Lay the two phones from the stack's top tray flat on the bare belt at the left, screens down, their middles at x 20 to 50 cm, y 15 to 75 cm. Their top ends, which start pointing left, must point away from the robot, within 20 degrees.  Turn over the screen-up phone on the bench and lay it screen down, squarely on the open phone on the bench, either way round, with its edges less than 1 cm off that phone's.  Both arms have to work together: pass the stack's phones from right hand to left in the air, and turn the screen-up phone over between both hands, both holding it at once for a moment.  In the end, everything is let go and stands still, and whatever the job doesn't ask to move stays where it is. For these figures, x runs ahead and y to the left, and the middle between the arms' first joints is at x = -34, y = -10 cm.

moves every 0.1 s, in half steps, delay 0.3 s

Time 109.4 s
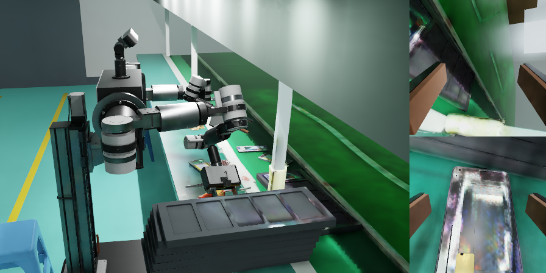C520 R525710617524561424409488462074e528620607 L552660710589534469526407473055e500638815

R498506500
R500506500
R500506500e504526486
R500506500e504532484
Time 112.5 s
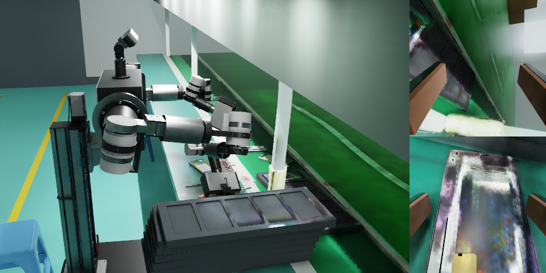C520 R525717617523561424408488463074e529640600 L552660710589534469526407473055e500638815

R500504500
hold
hold
R500500500
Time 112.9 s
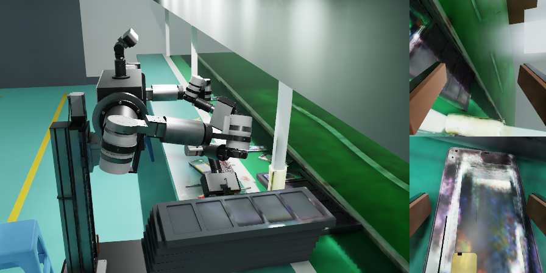C520 R525717617523561424408488463074e529642599 L552660710589534469526407473055e500638815

R498496500
hold
R500496500503500494500
R498494500503500490500
R496496499503500494500
R496500499
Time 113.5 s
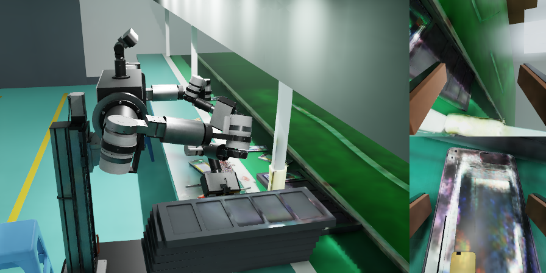C520 R525717617524561425408490462074e529642599 L552660710589534469526407473055e500638815

R496500497
R496500497e499518494
R496500497e499520494
R494502499
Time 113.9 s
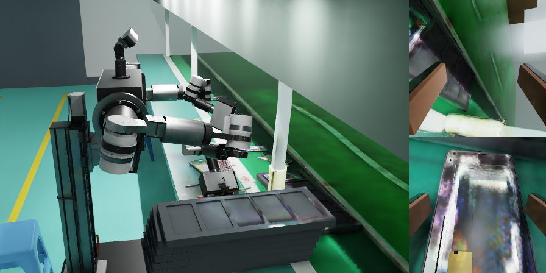C520 R524716617526561425408492462074e529642599 L552660710589534469526407473055e500638815

R496500499501500496500
R496500499
R496502497501500496500
hold
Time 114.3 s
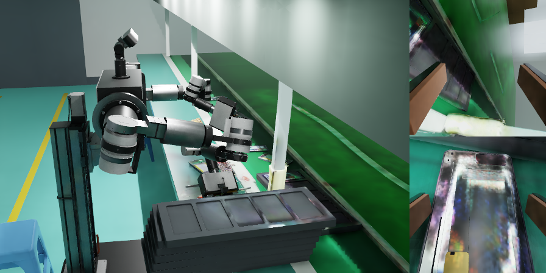C520 R523716617526561425408494462074e529644598 L552660710589534469526407473055e500638815

R498502500503500496500
R498502500503500494500e499516494
R498502500e497520494
R496504499503500496500
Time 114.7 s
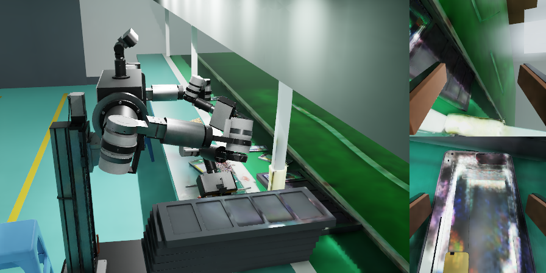C520 R523717616528561426408496462074e529645598 L552660710589534469526407473055e500638815

R498504500
R500506500
hold
hold
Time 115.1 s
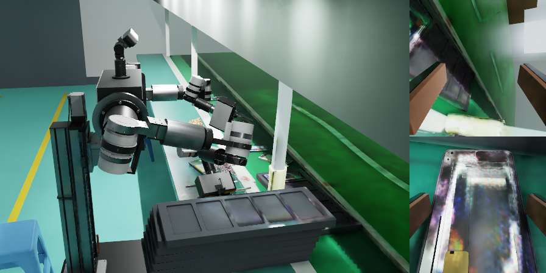C520 R522717616530561427408499462074e529647597 L552660710589534469526407473055e500638815

hold
hold
hold
R500500500500500498500
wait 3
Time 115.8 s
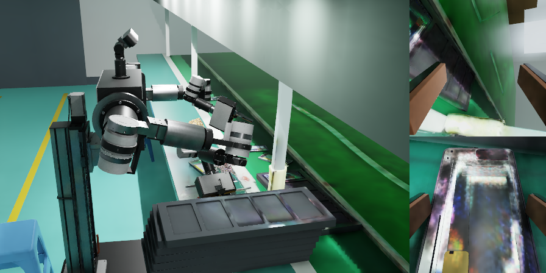C520 R522718616530561427408500462074e529648597 L552660710589534469526407473055e500638815

hold
hold
R500500500503500496500
hold
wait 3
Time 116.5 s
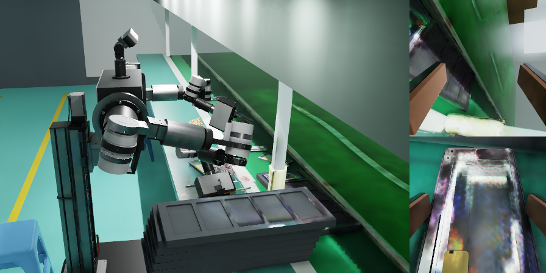C520 R522718616531561428408502462074e529648597 L552660710589534469526407473055e500638815

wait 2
R500500498500502500500
R500500498500502500485
R500500500500500500485
R500500500500500500486
R500500500500500500486
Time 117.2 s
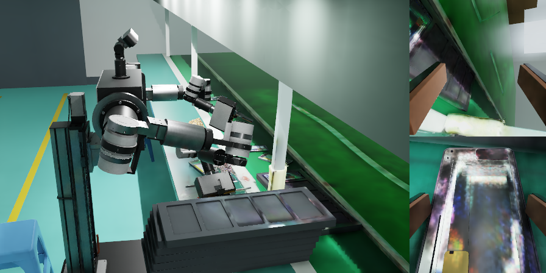C520 R522718616531561427407502462073e529648597 L552660710589534469526407473055e500638815

R500500500500500500486
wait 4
R500500500500500500514
hold
hold
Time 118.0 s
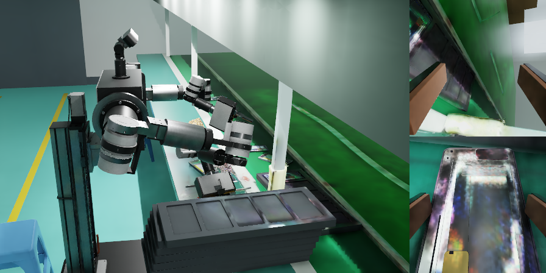C520 R522718616531561427408502462073e529648597 L552660710589534469526407473055e500638815

hold
hold
hold
hold
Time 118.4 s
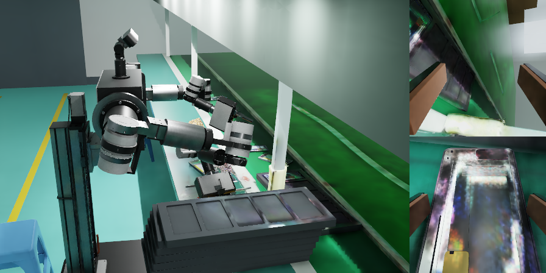C520 R522718616531561427408502462075e529648597 L552660710589534469526407473055e500638815

R500502500500500502500
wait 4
R500500500500500500483
R500500500500500500483
R500500500500500500486
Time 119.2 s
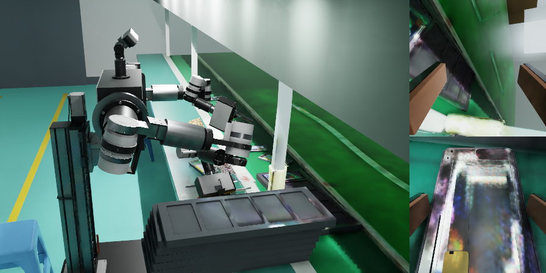C520 R522718616531562427408501462075e529648597 L552660710589534469526407473055e500638815

R500500500500500500486
R500500500500500500486
hold
hold
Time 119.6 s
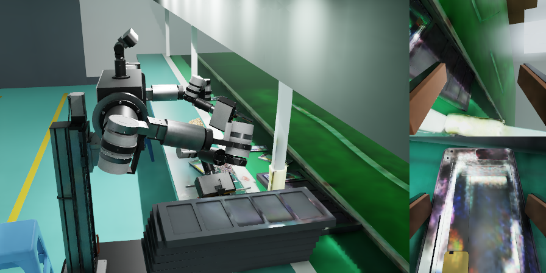C520 R522718616530561427408501462073e529647597 L552660710589534469526407473055e500638815

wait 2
R500494500
R500486502
R499480504
R499476504
R499470506
R497468510
R497482508
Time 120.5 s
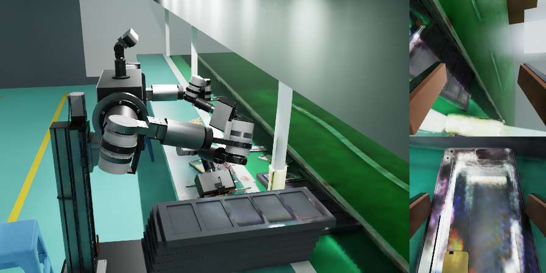C520 R522714617530562427407501462073e529646597 L552660710589534469526407473055e500638815

R500496502e498508500
Re498510498
hold
hold
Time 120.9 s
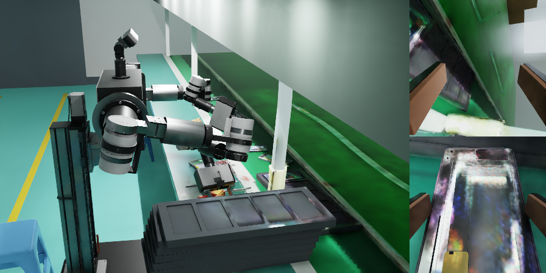C520 R522710618530561427407501462073e529644598 L552660710589534469526407473055e500638815

hold
R501490506e501484508
R503468523e502438529
R501442536500498500490e497386548
R497424538e486354557
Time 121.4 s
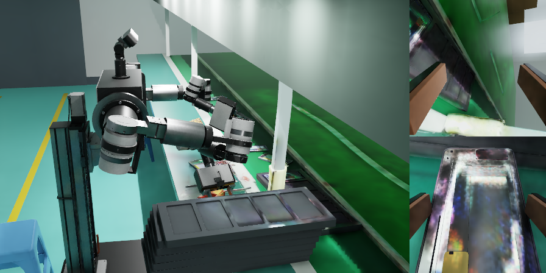C520 R521709618530562427407500462073e529640600 L552660710589534469526407473055e500638815

R491420533e472350555
R490430525e465372546
R494456515501502496490e474418529
R497482506e488468510
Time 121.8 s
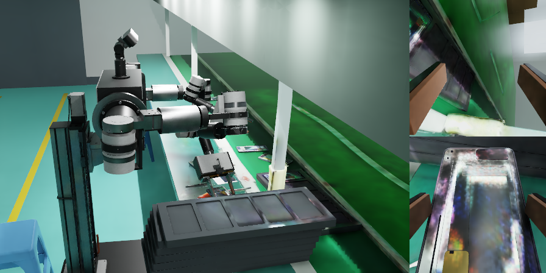C520 R520696626530562428408500461073e527619608 L552660710589534469526407473055e500638815

R500496500
hold
hold
hold
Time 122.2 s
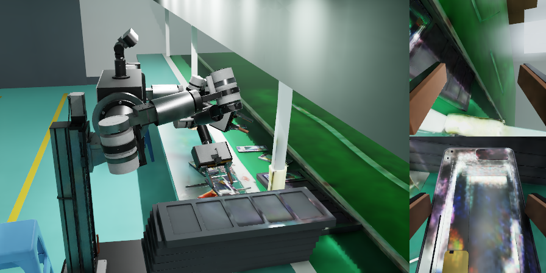C520 R519690627530562427407501462073e523605613 L552660710589534469526407473055e500638815

R500502502502502500490e500500500
R495506509508512499490e503500496
R490512517515524496490e503500492
R484518526521536493490e506498489
R481518536527546492490e506498483
R479518548532556490490e507496479
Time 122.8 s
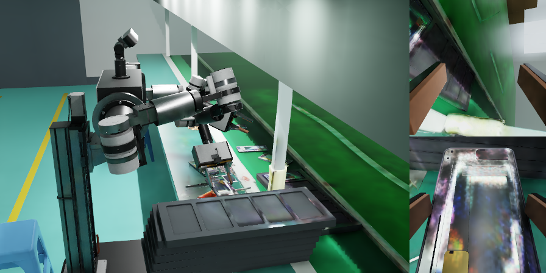C520 R518692629525566429404505471073e524605612 L552660710589534469526407473055e500638815

R480514560534564491490e507496477
R482508570533570493490e508496475
R485500581531576494490e508496475
R489492589531580498490e508496475
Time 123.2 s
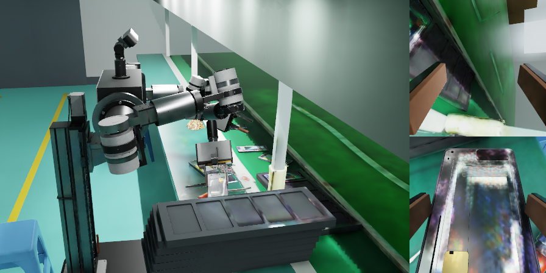C520 R513696640502580440402514515073e525605608 L552660710589534469526407473055e500638815

R499482597528582500490e508494473
R508470598524582503490e508494475
R515462597523578507490e508496475
R521456592521574509490e506496473
